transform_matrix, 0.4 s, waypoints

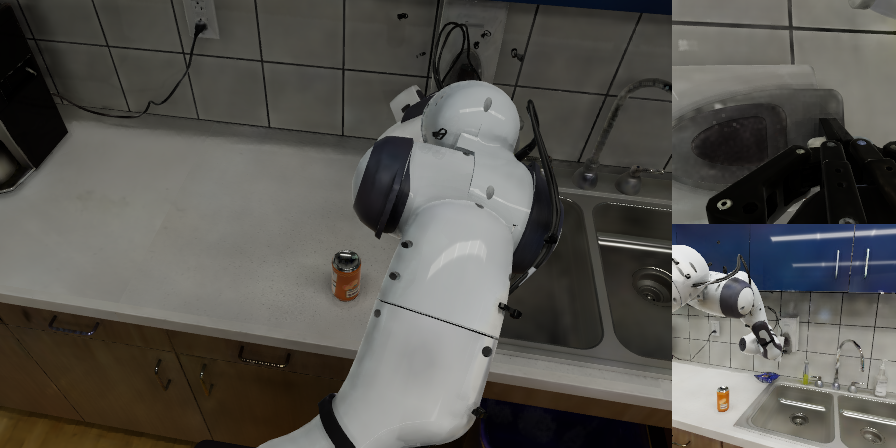R 910 -97 408, 88 -39 -26, -27 3 -96, 0. Camera -115 8 1115, 67 11 -74, 16 -99 0
matrix: -0.383 -0.266 0.884 0.910 -0.920 0.031 -0.390 -0.097 0.076 -0.963 -0.257 0.408; gripper: 0.000

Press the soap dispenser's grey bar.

matrix: -0.370 -0.279 0.886 0.928 -0.923 0.000 -0.385 -0.098 0.107 -0.960 -0.257 0.403
